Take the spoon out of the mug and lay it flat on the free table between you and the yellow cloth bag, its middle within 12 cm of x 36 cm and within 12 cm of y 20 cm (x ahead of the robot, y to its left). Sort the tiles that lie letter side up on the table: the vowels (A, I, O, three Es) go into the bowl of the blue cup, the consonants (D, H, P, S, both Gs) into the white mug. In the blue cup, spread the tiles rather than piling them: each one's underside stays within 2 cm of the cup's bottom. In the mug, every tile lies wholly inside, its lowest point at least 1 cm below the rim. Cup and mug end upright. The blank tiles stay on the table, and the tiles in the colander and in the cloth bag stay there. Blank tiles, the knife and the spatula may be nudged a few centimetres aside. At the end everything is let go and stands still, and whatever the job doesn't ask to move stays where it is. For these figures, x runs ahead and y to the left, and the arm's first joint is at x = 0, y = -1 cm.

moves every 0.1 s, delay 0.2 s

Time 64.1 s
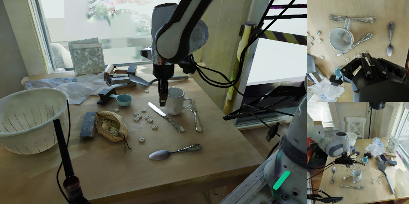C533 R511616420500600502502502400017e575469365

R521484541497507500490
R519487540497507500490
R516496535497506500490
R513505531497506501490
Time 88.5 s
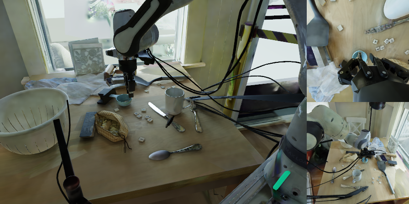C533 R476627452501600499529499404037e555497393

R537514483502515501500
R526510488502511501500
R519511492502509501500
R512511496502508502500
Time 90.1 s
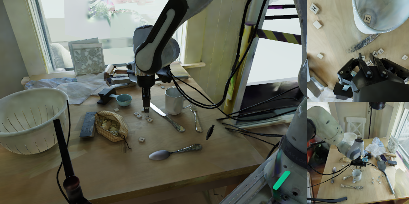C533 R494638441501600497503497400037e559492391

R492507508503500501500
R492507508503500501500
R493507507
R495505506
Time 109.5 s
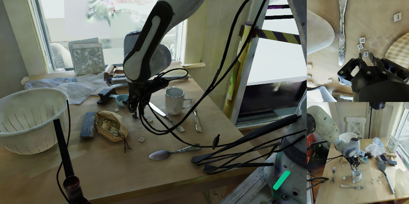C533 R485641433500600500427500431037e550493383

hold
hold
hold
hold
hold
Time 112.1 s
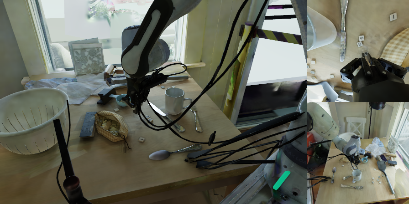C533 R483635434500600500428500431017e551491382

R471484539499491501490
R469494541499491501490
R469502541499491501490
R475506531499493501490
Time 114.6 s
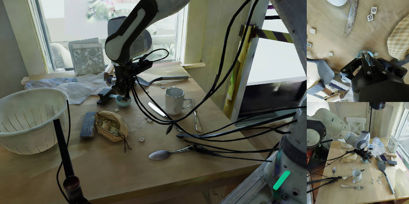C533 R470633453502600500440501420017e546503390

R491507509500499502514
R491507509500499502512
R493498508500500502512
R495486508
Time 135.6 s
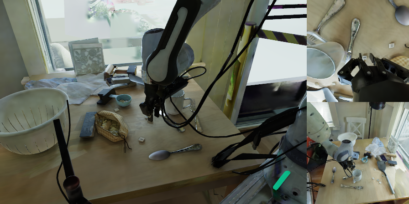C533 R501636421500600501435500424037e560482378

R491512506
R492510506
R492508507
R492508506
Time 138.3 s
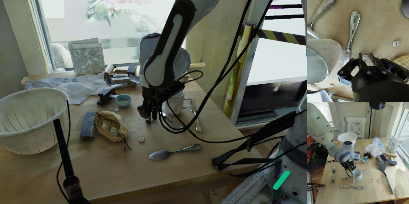C533 R499640423500600501435500424037e557485381

hold
R500501500499499500462
R500502500499499500462
R500502500499499500466
R500502500499499500477
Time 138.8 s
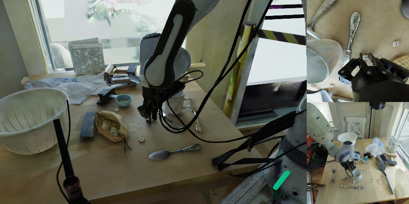C533 R499640423500600501435500424028e557485381

R500502500499499500483
R500502500499499500483
R500490500499499500483
R500477500
R501457500499498500490
R502440499499497500490
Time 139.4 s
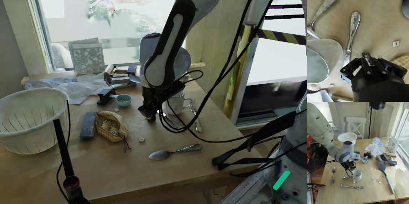C533 R499640423499600501436500424016e558484380

R512432504499497500490
R522431509499497500490
R532444513498497500490
R537457516498497500490
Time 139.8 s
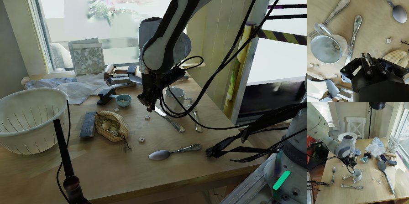C533 R499625426500600502438501422016e565478376

R537467516498497500490
R537478517498497500490
R537485519498497500490
R535490520498497501490
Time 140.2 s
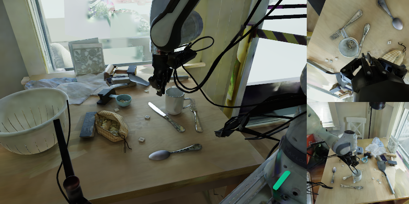C533 R510612433500600502440502420016e574471369

R532500518498497501490
R528509516498497501490
R517519509
R507526505
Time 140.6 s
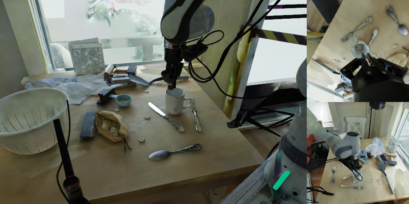C533 R521610439501600501442501418017e578470369

R498529503
R495528503
R495525504
R495521505
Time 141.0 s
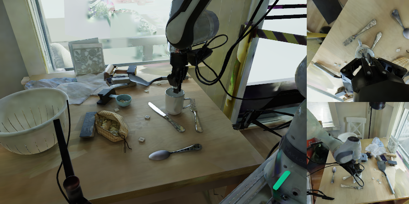C533 R526615440501600500444501417017e578471371

R495517506
R495515506
R495514506
R495514506
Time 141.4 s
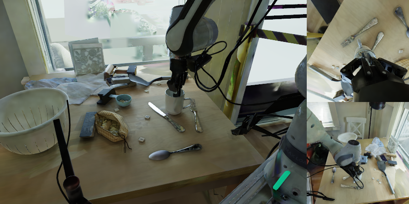C533 R526621439500600500443500418017e576473375

R495515507
R496512507
R496509507
R495507507
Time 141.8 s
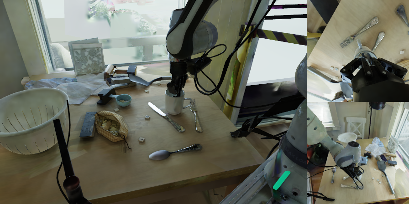C533 R526623439500600500443500418017e575474376

R495505507
R495505507
R495504507
R496503506
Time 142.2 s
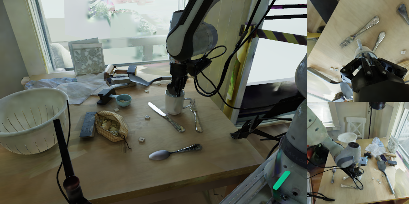C533 R526624439500600500443500418017e575474377

R497502504
R498501501
hold
hold
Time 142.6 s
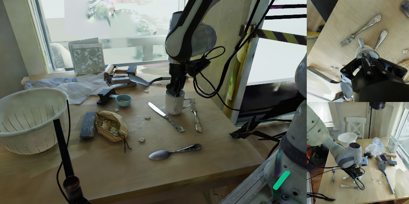C533 R525625441499600500444500417017e574475379

hold
hold
hold
hold
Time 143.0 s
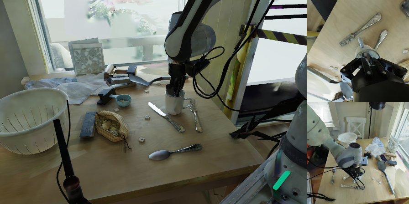C533 R525626441499600500444500417017e574476379

R500499499500500500514
R500498499500500500512
R500486499500500500512
R501473499
R501457499
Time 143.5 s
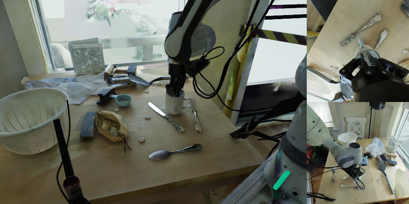C533 R525626441499600500444500417027e574475378

R502445496
R497449487499500499508
R492458477498499500508
R485476464498498500506
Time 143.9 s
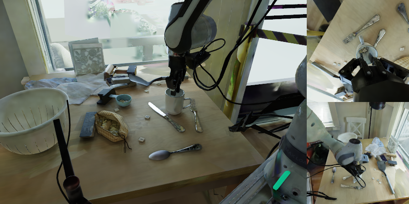C533 R524616443499600502444501417030e577472374

R481492454497498500500
R482501452
R482508451498500499500
R482511454499500499500
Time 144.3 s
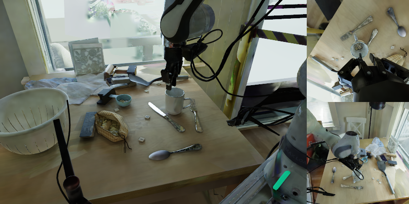C533 R518609436499600502447501415037e579469367

R481514455499500500500
R481517457500499500500
R481521459
R480524460500499500500
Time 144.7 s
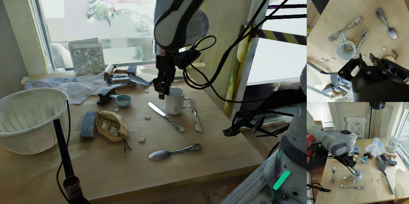C533 R511612423499600500449500414037e576469365

R480527461500499499500
R479529462500498499500
R479529463
R479531463500499500500
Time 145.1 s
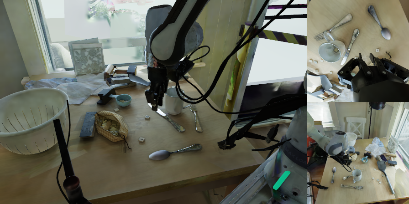C533 R504618412499600500452500413037e572470365

R479532464500499500500
R480530467
R485524476
R487522483500500500500
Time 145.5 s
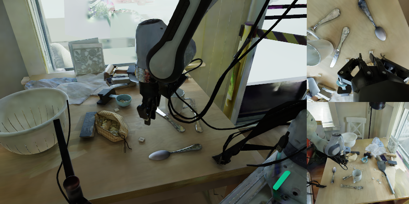C533 R497626401500600500454500411037e566474367

R489520489
R490520492
R491517494500500500500
R493516497
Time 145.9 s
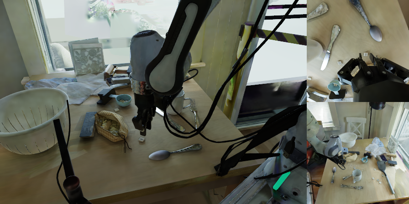C533 R494632395499600500456500410037e561477369

R495515499
R497515501
R497514501
R497514500
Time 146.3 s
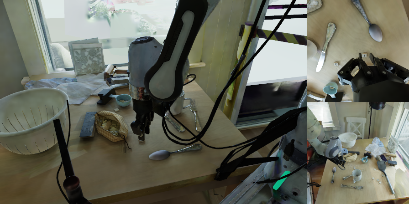C533 R493636394499600500457499410037e557479370

R497514500
R497511500
R497508500
R497505500
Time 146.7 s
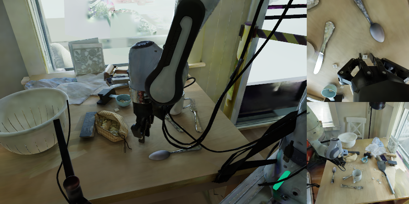C533 R493639394499600500457499410037e555481371

R497503500
R498503500
R499502500
hold
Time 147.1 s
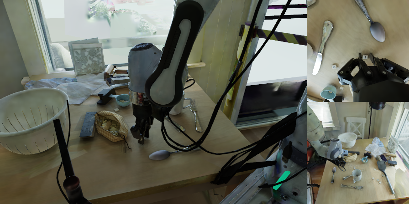C533 R492640394499600500456500410037e554482372

hold
hold
hold
hold
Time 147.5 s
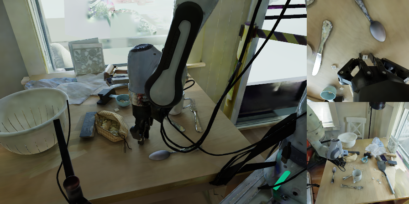C533 R492641394499600500456500410037e554482372

R500500500500500500462
R500501500500500500462
R500501500500500500466
R500501500500500500477
R500501500500500500483
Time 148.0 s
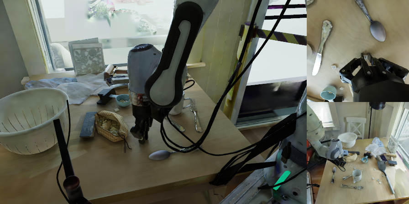C533 R492641394499600500456500410020e554482372

R500501500500500500483
R500491500500500500483
R500481501
R495472511
R492463521500499499490
R489463530
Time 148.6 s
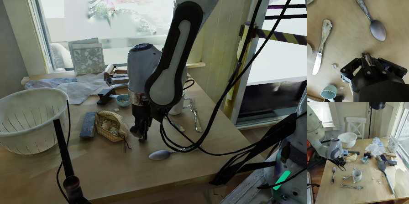C533 R491640394499600501456500410017e554482372

R487466536
R487471538498498499490
R491480525497498499490
R490484525497497499490
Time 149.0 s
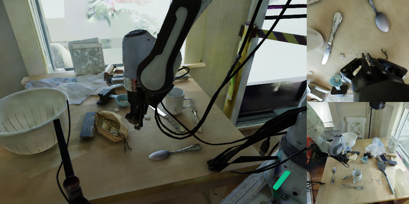C533 R487631404499600503455502411017e558480372

R488486526496497498490
R484487532496497498490
R486491524496498499490
R484494526496498499490
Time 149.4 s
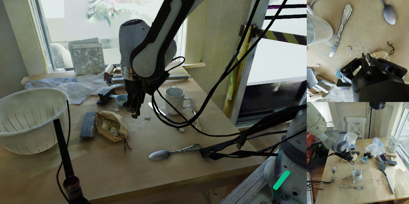C533 R484626415499600504456503410017e559480374

R483496528495498499490
R480495534495497499490
R484496526495498500490
R483497527495498500490
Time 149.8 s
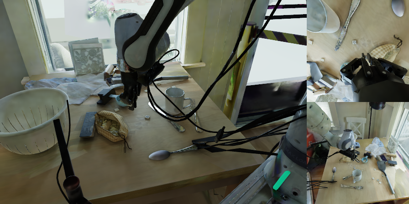C533 R480624425500600504457504410017e557483377

R482498529495498500490
R479498534495497500490
R483499526495497500490
R482502528495498500490
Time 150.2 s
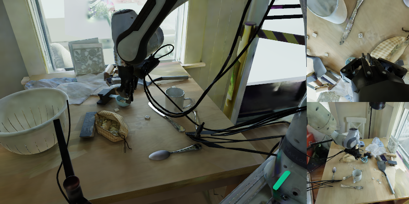C533 R476623435500600504458504409017e555487382

R480505530495498500490
R478506534495497500490
R482505527495497500490
R484510523495498500490
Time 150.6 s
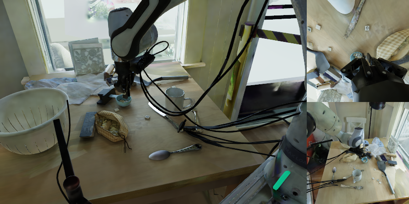C533 R471623445500600504459504409017e553492386

R487513519495498500490
R488514516496498500490
R489512514496498500490
R492511510496498500490
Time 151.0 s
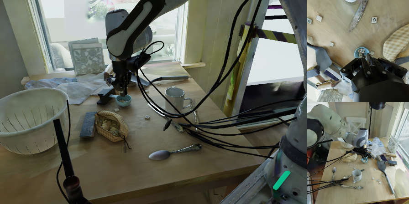C533 R468627453500600504459504409017e550499391

R495509506496498500490
R497508502496498500490
R498507500496498500490
R499506500496498500490
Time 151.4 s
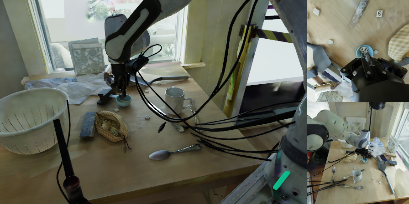C533 R466631456500600503459503409017e548505393

R499506500497498501490
R499505500497498501490
R498502500497498501490
R497499501497498501490
